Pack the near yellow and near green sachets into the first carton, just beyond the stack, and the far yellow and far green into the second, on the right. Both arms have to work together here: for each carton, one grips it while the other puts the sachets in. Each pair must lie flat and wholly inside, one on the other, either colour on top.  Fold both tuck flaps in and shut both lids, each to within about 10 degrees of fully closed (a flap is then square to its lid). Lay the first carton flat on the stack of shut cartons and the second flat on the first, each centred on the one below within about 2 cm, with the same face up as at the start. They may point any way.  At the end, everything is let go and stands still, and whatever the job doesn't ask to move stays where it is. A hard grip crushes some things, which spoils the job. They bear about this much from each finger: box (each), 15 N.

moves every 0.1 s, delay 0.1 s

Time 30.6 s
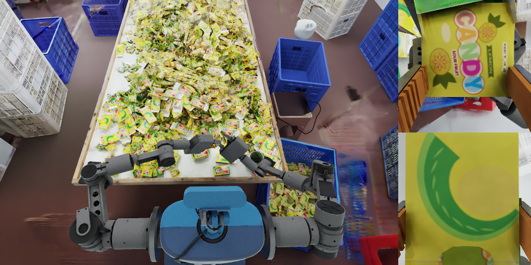C557 R521750407425461554443580478055 L519747392580552530554416503047

L504496505490494502500
L505495506490494502500
L503496503494496501500
L501498500
hold
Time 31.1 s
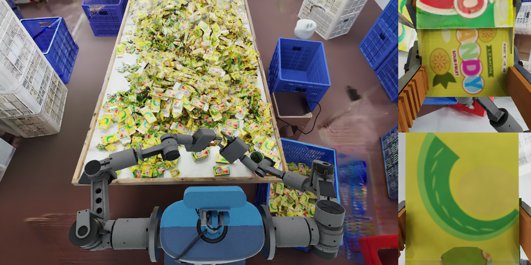C557 R521750407425461554443579478055 L520746395575559529555419520047

hold
hold
L500503503
L499505507
L499504509
L500504511
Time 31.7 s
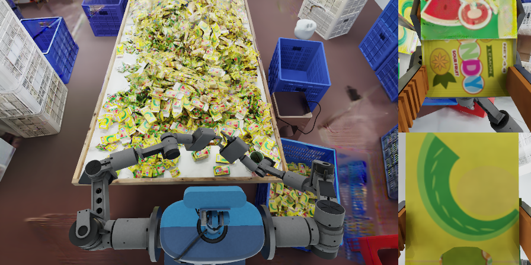C557 R521749407425461554443579478055 L520747397575559529555419520047

L500502506
hold
hold
hold
hold
L500500500499500500508
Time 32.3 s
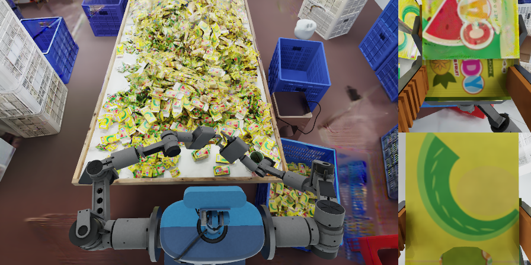C557 R521749407425461554443579478055 L520748399575559529555419520047

L500500500499500500508
hold
hold
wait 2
L490492497
L479483495
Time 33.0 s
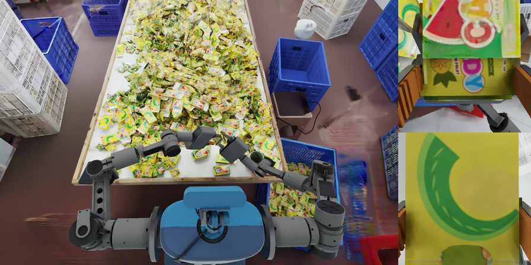C557 R521749407425461554443579478055 L519746397576559528555419521055

L473481489506506505500
L470483484512512509500
R496503495494501502500 L473488482516519513500
R493506489488503504500 L476493480519525517500
R489510483481503506500 L480499480518528516500
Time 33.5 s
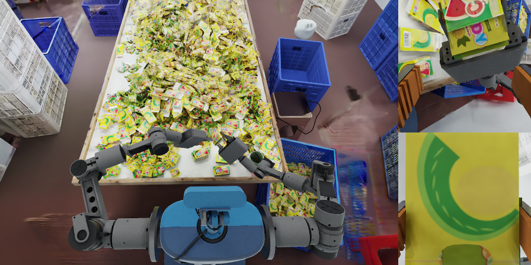C557 R519749405427462556441577474055 L506740390571566523570429490055

R485511480475503507500 L485503480515529515500
R479512473471501505500 L489507483511529513500
R477515470469498503500 L492511485508529510500
R479514473472495500500 L497511489503521506500
R480510475477493498500 L499511492500515503500
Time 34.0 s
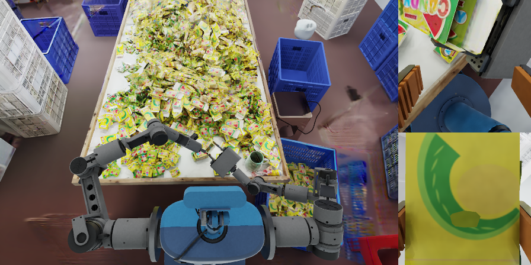C557 R508756390428493569437549440055 L499743380561579503562455435055

R486507481484494499500 L500506497500507501500
R489506486489495500500 L501501499
R495503494495497499500
hold
hold
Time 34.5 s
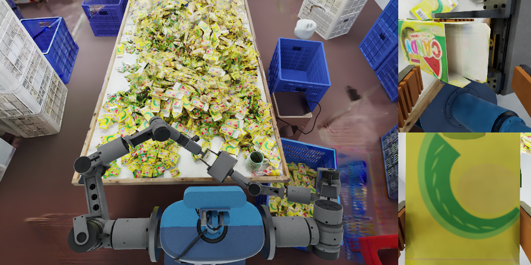C557 R503759384423507564443539427055 L499745379560580499558456431055

hold
hold
L500500499500500500462
L500500500500500500462
L500500500500500500486
hold
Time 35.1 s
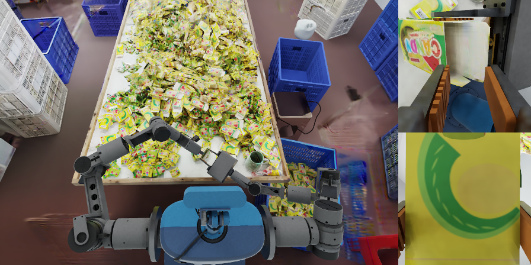C557 R503759384423507564443539428055 L499745379560580499558456431020

hold
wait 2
L503500498504498505500
L507500497508495510500
L509500495509494511500
L510501495509494511500
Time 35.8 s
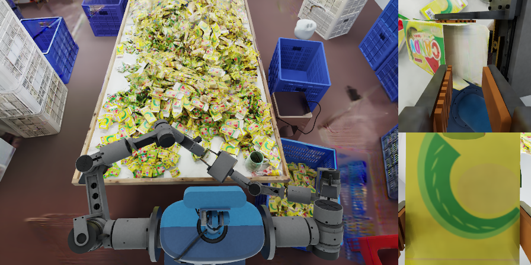C557 R503759384423507564443539427055 L501745378550586509567468433018

L510504497508495510500
L510507498506496508500
L507510500503498505500
L506512500
L503508500
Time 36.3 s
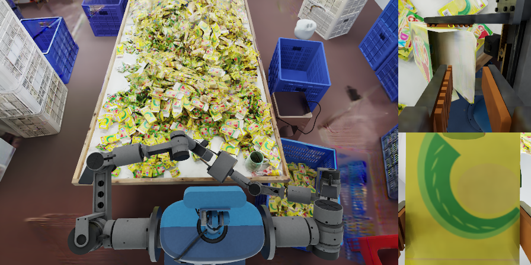C557 R503759384423507564443539427055 L505749377538590520574483435018

L501502500
hold
hold
hold
L499500501500500499489
L498500501500500499489
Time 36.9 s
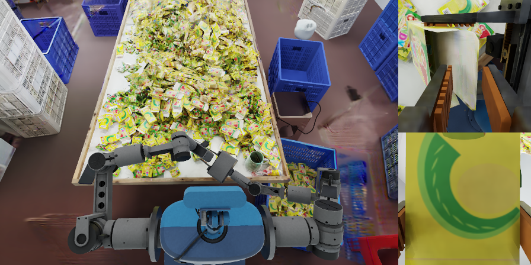C557 R503759384423507564443539427055 L506750377538590520574483435008

L500501501490507487500
L501502500480514475500
L501502500477513472500
L503502498476513471500
L503502500478512474500
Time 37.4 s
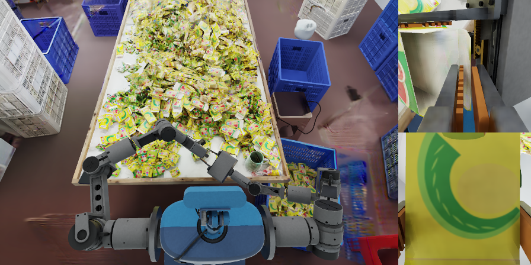C557 R503759385423507564443538427055 L506750377568572487547444432005

L502502501481511477500
L500502501490506488500
L500501501497500498500
hold
hold
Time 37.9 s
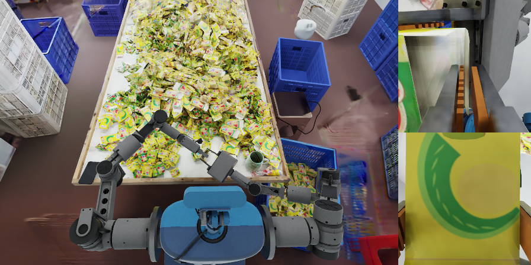C557 R503759384423507564443539427055 L507752377580548465521422442004

hold
hold
L496498503500500500506
L493494505500499500506
L491493505
L489493505
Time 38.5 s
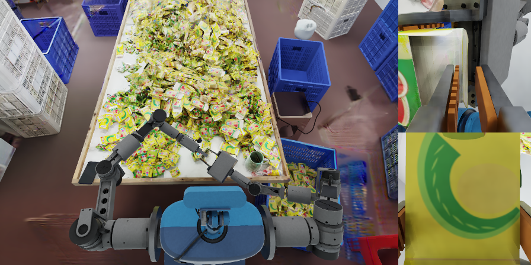C557 R503759384423507564443539427055 L505750378580548465521422442010

L493491501509494510500
L497490497517489521500
L502491493523487527500
L505493492526485531500
L503496497516492517500
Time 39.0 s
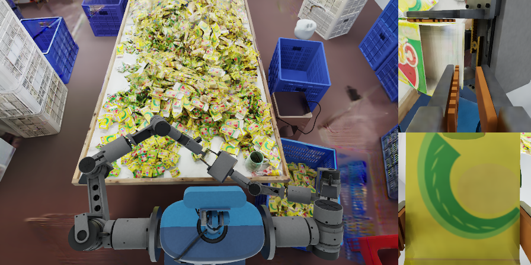C557 R503759384423507564443539427055 L504746377558582500561457434010

L501498501505500503500
hold
hold
hold
hold
L509504496505496506490
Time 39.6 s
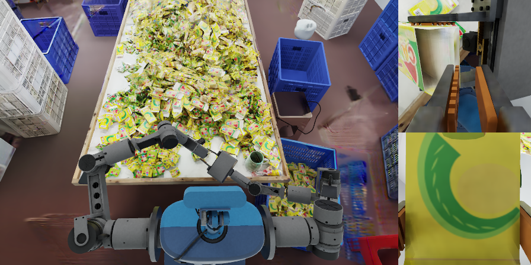C557 R503759384423507564443539427055 L504745376555584503563462432010

L517509491510493513490
L517512494515492518500
L515514497517490521500
L510517501510495512500
L508519503502501503500
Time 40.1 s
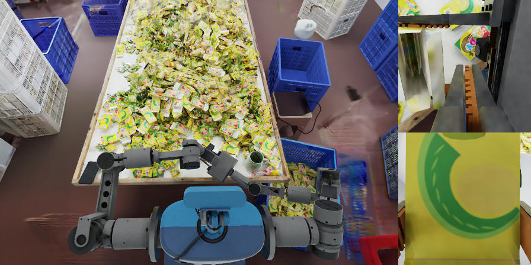C557 R503759384423507564443539427055 L511751374529592527578494438000

L499509505
L493498505
L492494504
L493494502
L494495502
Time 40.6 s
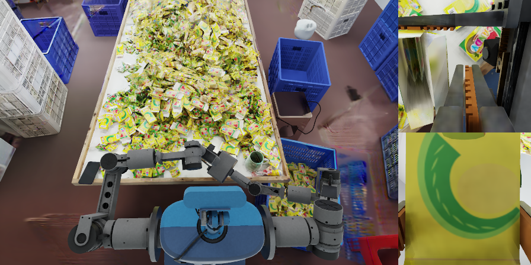C557 R503759384423507564443539427055 L510753376528592528578495438000

L493496504
L493498504498501496500
L493498504494503492500
L493500505494503493500
L494502505496502494500
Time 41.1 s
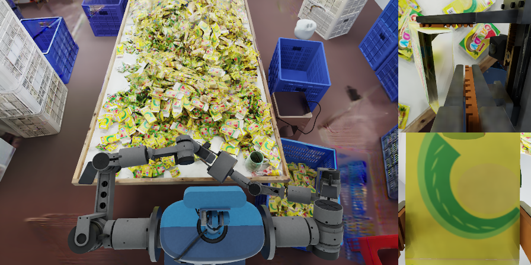C557 R503759384423507564443539427055 L506751378536591522575486436000

L495505507498501497500
L496508508
L498505504
hold
L500495498
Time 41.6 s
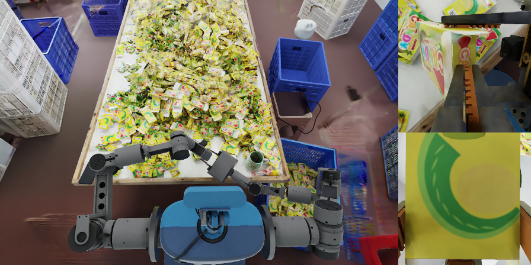C557 R504759385423508564443539427055 L504753381538590520574483435000

L501491495
L501494497
hold
hold
hold
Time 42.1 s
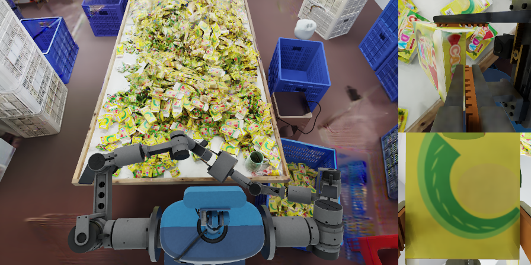C557 R504759385423508564443539427055 L505751379539590519574483435000

L500504502
L500509503
L500507502
L500504502
L500502501
hold
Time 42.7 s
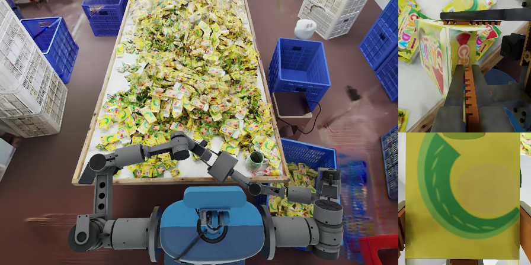C557 R504759385423508564443539427055 L504754380538590520574483435000

L500495499
L500491497
L500494498
hold
hold
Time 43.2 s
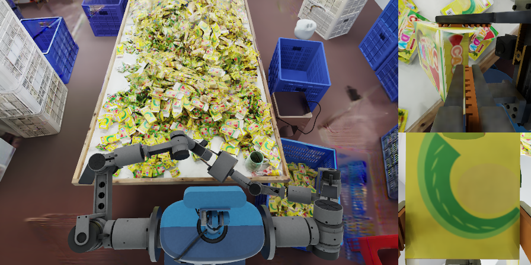C557 R504759385423508564443539427055 L505752380539590519574482435000

hold
L501505499
L503510499
L502508501
L500505502
L500504502
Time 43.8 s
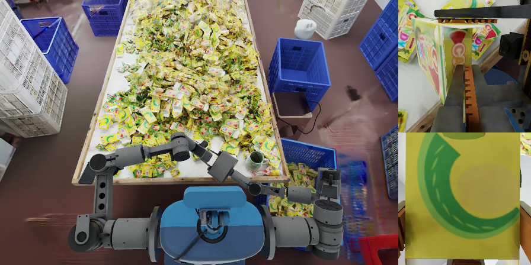C557 R504759385423508564443539427055 L505755380538590520574483435000

L500503502
hold
hold
L500495498
L499491496
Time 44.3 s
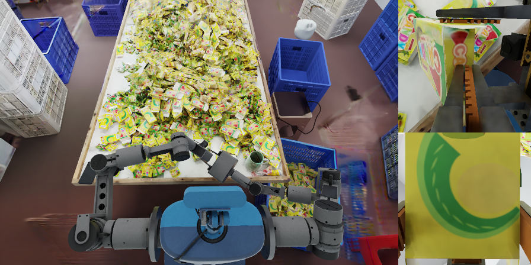C557 R504760385424508564443539427055 L505755380538590520574482435000

L499494498
hold
hold
hold
L495489499499498500540
L489479498498497499540
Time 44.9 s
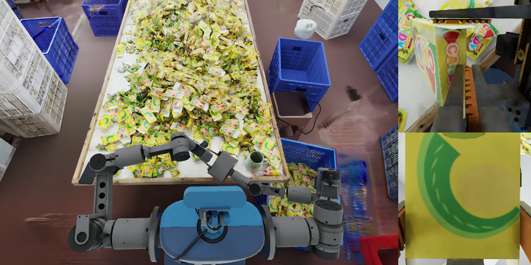C557 R504759385423508564443539427055 L504752379538590519574482436021

L485490506489486495540
L484505514479474491527
L486510516476471490511
L487510515476471490500
L490511513475472490500
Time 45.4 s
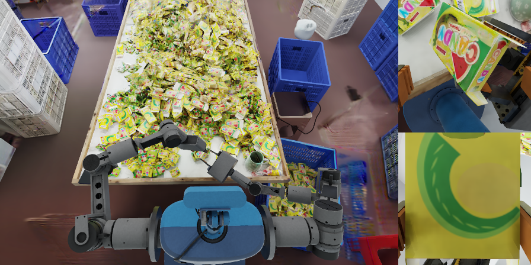C557 R504759385423508564443539427055 L496752385546588506588455483067

L492512513474472491500
L496513510473472492500
L500513507473473492500
L503514505474476492500
L504514505474478493500
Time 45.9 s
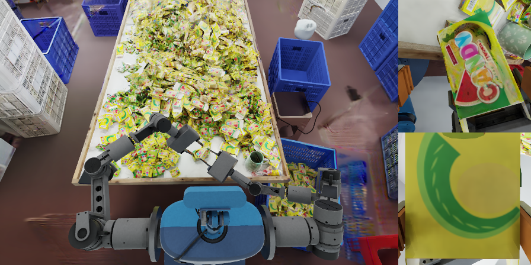C557 R504759385423508564443539427055 L494759390562578492569451552067

L504510503481484495500
L504507500487489497500
L502504500493495499500
hold
hold
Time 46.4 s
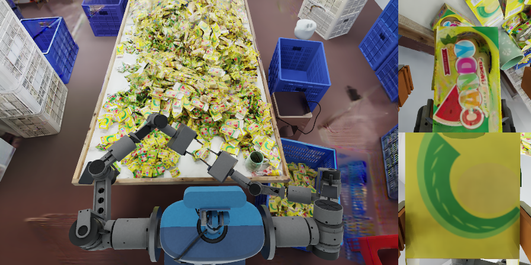C557 R504759385423508564443539427055 L496762391568572487555461574067

hold
hold
L506505498499501498500
L512510496498502497500
L514510495498502497500
L515509495
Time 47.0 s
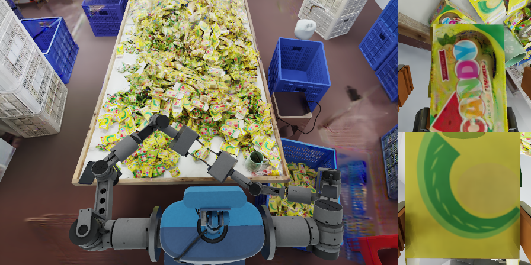C557 R504759385423508564443539427055 L500765390570570484556461573067

L512508495
L510506494
L505503498
hold
hold
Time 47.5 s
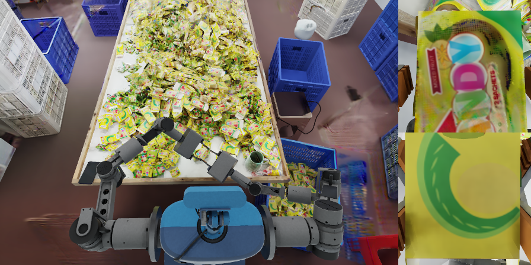C557 R504759385423508564443539427055 L504768388570569484556460573067

hold
hold
L500500500500500500486
L500500499500500500486
L500500500500500500495
hold
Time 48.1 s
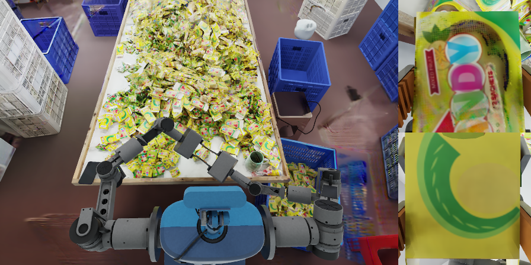C557 R504759385423508564443539427055 L504768388570569484556460573055

hold
hold
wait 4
R500500500500500500513
R500500500500500500513
hold
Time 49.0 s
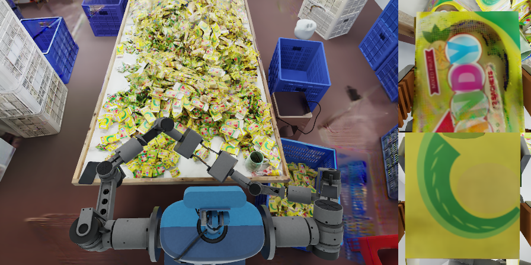C557 R504759385423508564443539427068 L504768388570569484556460573055

hold
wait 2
R509500491
R519500483
R525500486508496491500
R527500492516492482500
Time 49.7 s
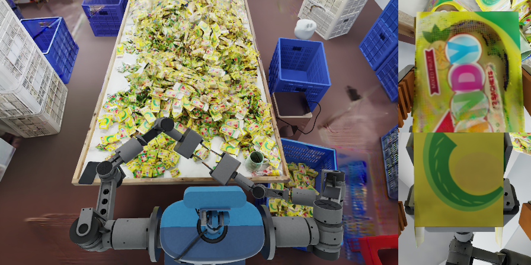C557 R508758380422507563445542428068 L504768388570569484556460573055

R523503502520490476500 L494498501506505500500
R518505511522489473500 L489496502512510500500
R513506516522488473500 L484495502519515500500
R510507519523488473500 L481495502524520501500
R506509522522489472500 L478496504526522502500
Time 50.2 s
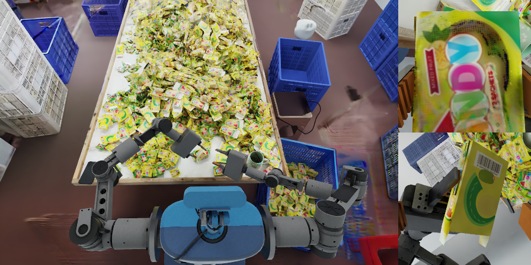C557 R517760383417521551489584446068 L499767388567573486568447550055

R503509524522489472500 L477496504526522501500
R501511528521489471500 L477497505526523502500
R498513529519489470500 L477498507526523503500
R497516532518489469500 L477500508526524503500
R495518532517490469500 L476501507526525504500
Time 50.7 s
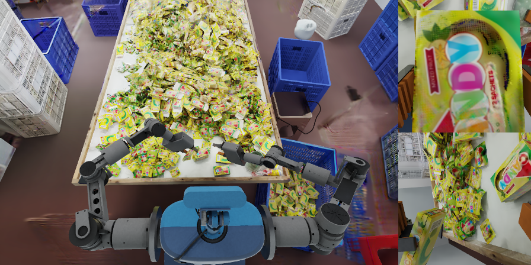C557 R519768398426547548547587487068 L487765390559580496579441484055

R492521532515491468500 L475503509525524504500
R491524532514491467500 L475506510524524505500
R490527531511493466500 L475507511524524506500
R489530528509496465500 L475508513524525507500
R490531519505500467500 L476509514521523508500
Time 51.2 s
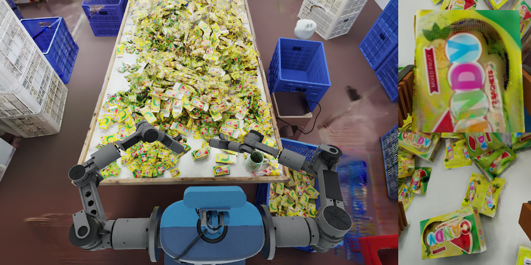C557 R516782416457572555590541516068 L474767395552585510560471426055

R491531512502504470500 L478509513518520507500
R490521505500504478500 L484507510513515505500
R492512501499505486500 L489506507509510504500
R493505498500502494500 L495503504505505502500
hold
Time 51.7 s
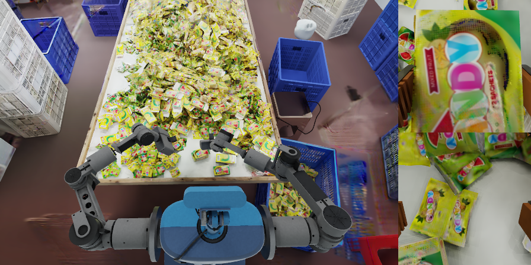C557 R512793421494580559599499511068 L465771401547587518535500407055

hold
hold
hold
R500505504499494500460
R499509507499488500460
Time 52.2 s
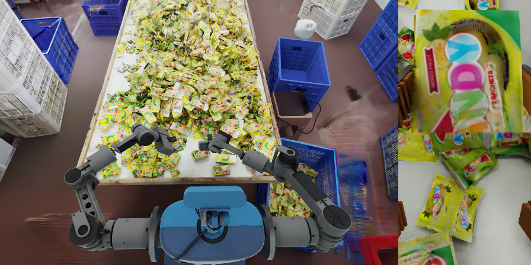C557 R512794422491581558599499516043 L465771401547586518536500407055

R499512509499484500460
R499513511499482500468
R498514510499483501493
R495515508499483501500
R497516503499491501500
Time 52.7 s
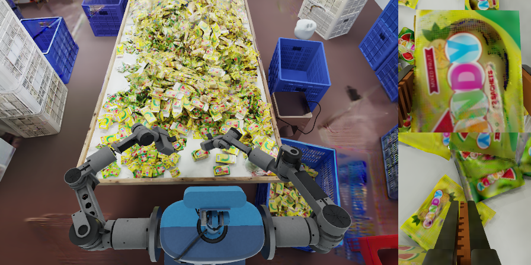C557 R511802427474582551588498548000 L465771401547586518536500407055

R500516501
R499511500
R498506499
R505503500500499500500
R511502501500498500500
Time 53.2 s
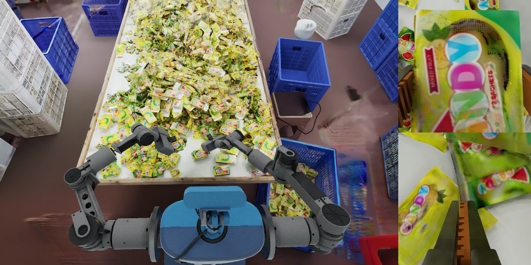C557 R511806428471581551587500549000 L465771401547586518536500407055

R516502501500494500500
R519501501500492500500
R521502502500492500500
R521502502500491499500
R520501502499492499500
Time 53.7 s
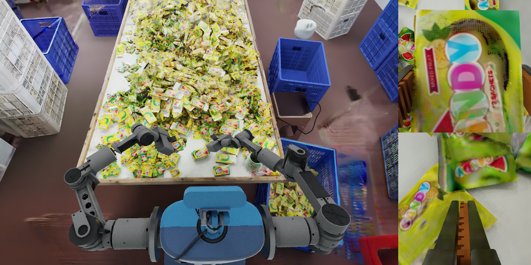C557 R518806428463581546578500562000 L465771401547586518536500407055

R519501501499492500500
R513497501500496500500
R507492502
R504488502
R504486501
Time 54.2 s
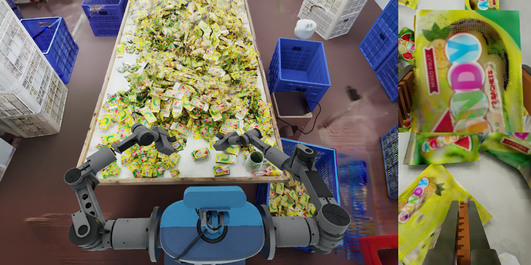C557 R525804429462582543574500567000 L465771401547586518536500407055

R503492500
R502498501
hold
hold
R497502498500505500500
R494505496500509500500
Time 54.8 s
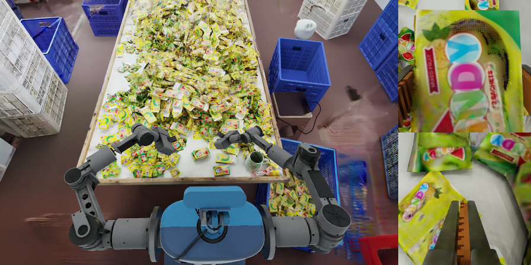C557 R527802430464582545577500563000 L465771401547586518536500407055

R495505497500510499500
R495504498500511500500
R495503499500511500500
R496504499500511499500
R494504497500511500500
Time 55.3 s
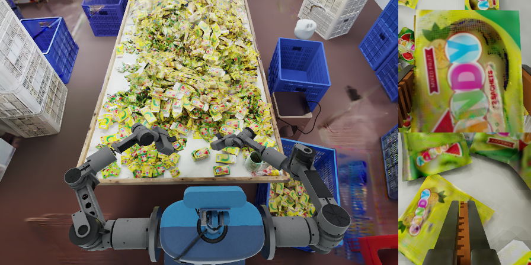C557 R523804428474582551589500545000 L465771401547586518536500407055

R495503498501511500500
R496503499501510499500
R496503498500509499500
R496503498500504500500
R497503499
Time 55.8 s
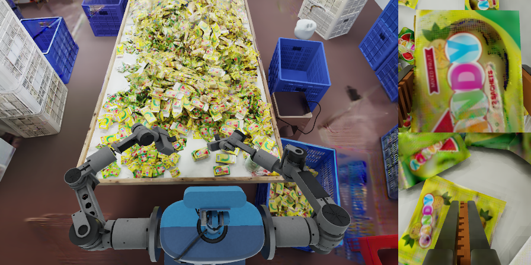C557 R521806427483582555595500530000 L465771401547586518536500407055

R495503501
R490502502
R500500500500500500500
R500500500
R499503501
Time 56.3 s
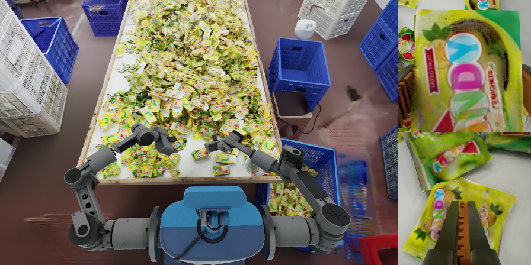C557 R521806428483581556596500530000 L465771401547586518536500407055

R500501501
R504500498
R504500498
R502500500
hold
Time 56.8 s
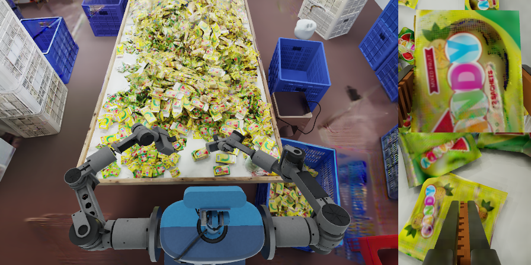C557 R520806427482581556595500531000 L465771401547586518536500407055

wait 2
R500495500499500500540
R500490501500500500540
R497490506503503500540
R494491510505506501521
R495498507503505501505
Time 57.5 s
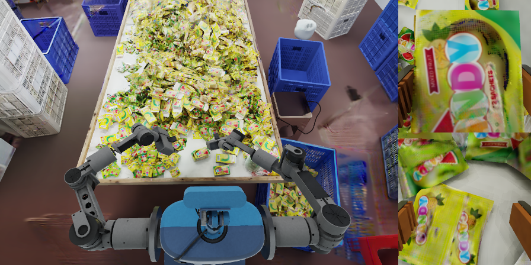C557 R521803429484580558596500526059 L465771401547586518536500407055

R497504503502503500500
R497508500
R498511500
R499510500
R499508499
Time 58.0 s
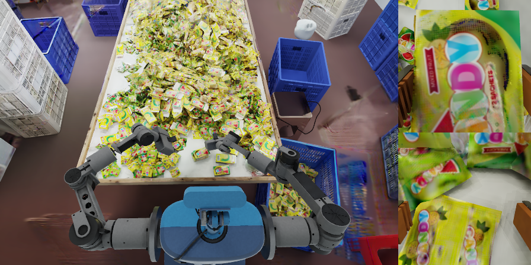C557 R519806431487578561598499522061 L465771401547586518536500407055

R500504499
hold
hold
hold
R500500500500500500483
R500500500500500500483
